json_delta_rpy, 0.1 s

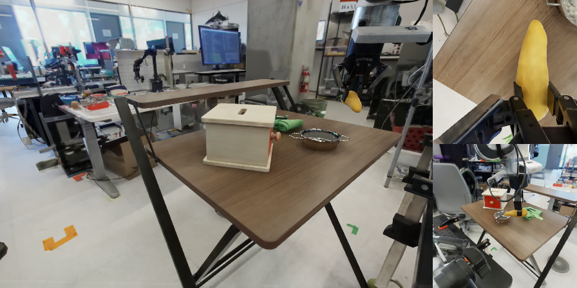R 544 -130 112, 8 -7 -99, 81 59 2, 30. Camera 352 560 229, 69 -61 -38, -67 -74 -3

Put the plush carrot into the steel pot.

{"arm": {"position": {"x": 5.8, "y": 13.5, "z": 0.3}, "rotation": {"roll": -1.7, "pitch": -1.3, "yaw": 0.0}, "grip": 0.00}}
